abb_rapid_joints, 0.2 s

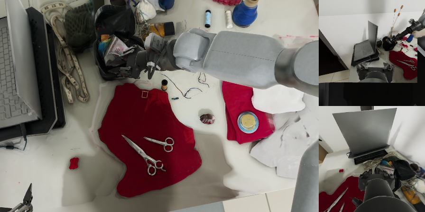R joints 35 64 -107 79 94 1 -19, 580 51 140, 23 70 -68, 94 -35 -3, 24. L joints 117 -69 -73 -137 -23 34 32, 292 337 208, 78 -20 -59, -26 -97 -1, 89. Camera 159 -9 1215, 25 -5 -97, -18 -98 0
T_ROB_R: MoveAbsJ [35.2,64.1,-107.4,79.3,93.7,0.7,-19.2], vmax, fine, tool0;
T_ROB_R: g_MoveTo 23.8;
T_ROB_L: MoveAbsJ [116.9,-69.4,-73.1,-136.6,-23.4,34.0,32.4], vmax, fine, tool0;
T_ROB_L: g_MoveTo 89.4;

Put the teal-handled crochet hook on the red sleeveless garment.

T_ROB_R: MoveAbsJ [35.6,63.9,-108.1,71.5,88.9,0.8,-29.8], vmax, fine, tool0;
T_ROB_R: g_MoveTo 22.9;
